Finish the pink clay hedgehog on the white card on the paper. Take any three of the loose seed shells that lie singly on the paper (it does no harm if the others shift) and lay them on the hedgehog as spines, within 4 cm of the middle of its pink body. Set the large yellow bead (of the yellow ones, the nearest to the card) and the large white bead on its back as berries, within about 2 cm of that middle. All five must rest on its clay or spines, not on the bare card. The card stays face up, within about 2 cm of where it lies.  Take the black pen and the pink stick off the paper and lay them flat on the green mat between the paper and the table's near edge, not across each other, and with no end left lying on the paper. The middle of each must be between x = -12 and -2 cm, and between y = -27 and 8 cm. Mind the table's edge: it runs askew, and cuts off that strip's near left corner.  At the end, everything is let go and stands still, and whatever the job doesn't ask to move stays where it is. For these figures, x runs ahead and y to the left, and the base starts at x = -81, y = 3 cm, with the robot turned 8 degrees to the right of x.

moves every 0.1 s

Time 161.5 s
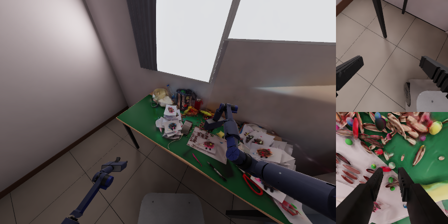C543 R591682373500600499597500524022e573607289 L392723329502583556600500497083e384647202 E500543

R499502502
R500503502
R500503502
R500502502
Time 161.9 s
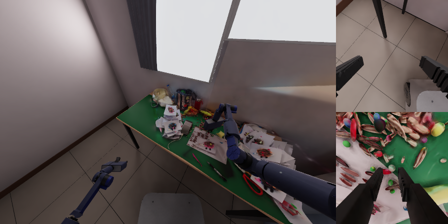C543 R591683374500600499597500524022e573607289 L392723329502583556600500497083e384647202 E500543

R500502502
R500503501
R500503500
R500503500
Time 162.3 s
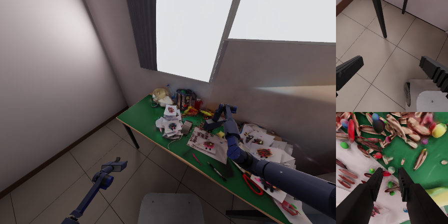C543 R591684374501600499597500524022e574606290 L392723329502583556600500497083e384647202 E500543

R500503500
R500503500
R500503500
hold
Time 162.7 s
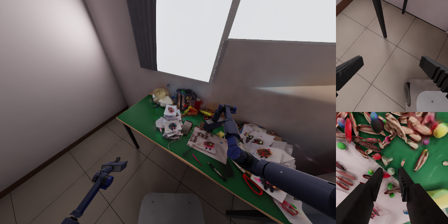C543 R591685375501600499597499524022e574606290 L392723329502583556600500497083e384647202 E500543

hold
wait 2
R500500501501500500495
R500500500501500500495
R500500500500500500495
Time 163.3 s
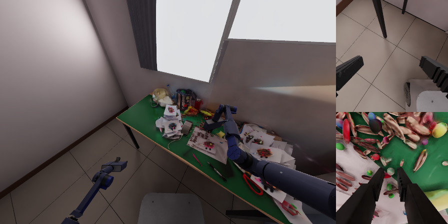C543 R592685375501600500597499523018e574607289 L392723329502583556600500497083e384647202 E500543

R500500500500500500495
R500500500500500500495
R499499501500500500495
R500500500500500500495
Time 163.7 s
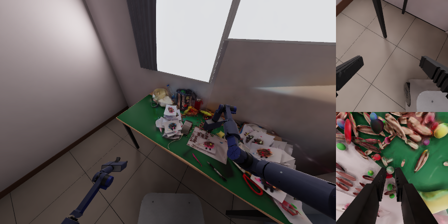C543 R591685375500600500597500523011e574607290 L392723329502583556600500497083e384647202 E500543

R500500500500500500495
R500500500500500500495
R500500500500500500495
R500500500500500500495
